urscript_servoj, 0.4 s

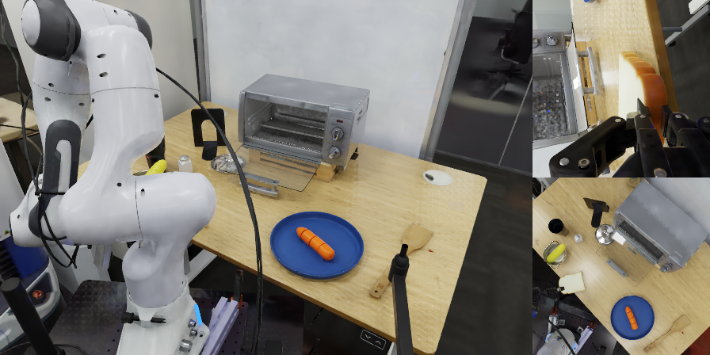R joints 19 30 39 -150 -71 90 90, 279 102 29, 52 -78 -34, -19 28 -94, 14. Camera -505 -272 736, 82 9 -56, 11 -99 0
servoj([0.3390, 0.5281, 0.6850, -2.6170, -1.2397, 1.5650, 1.5758])
rq_move(214)

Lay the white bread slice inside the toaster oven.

servoj([0.1944, 0.1363, 0.7836, -2.7780, -1.1677, 1.7177, 1.3410])
rq_move(255)
